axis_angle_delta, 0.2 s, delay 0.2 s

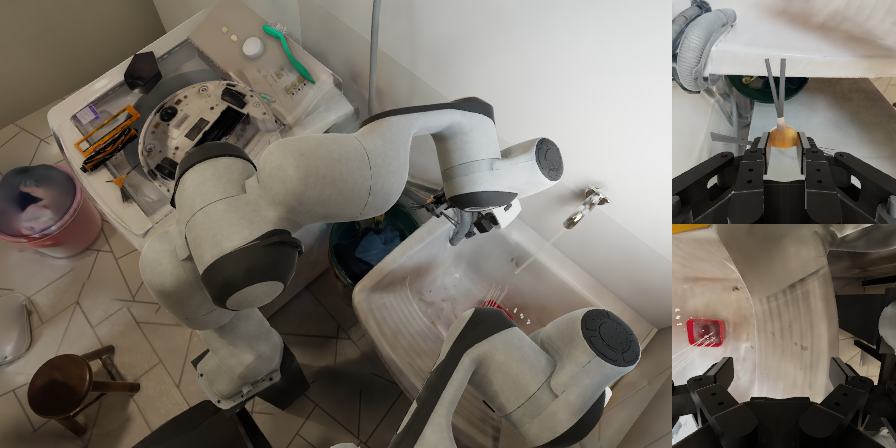R 327 -205 494, -2 -1 -100, -100 -3 2, 85. L 508 140 491, -4 43 -90, -100 -5 2, 24. Camera 28 -81 1300, 30 35 -89, 76 -65 0

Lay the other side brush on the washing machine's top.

left position: -3.3 13.9 4.1; rotation: -0.32 -0.04 0.95 6.0; gripper: 0.0
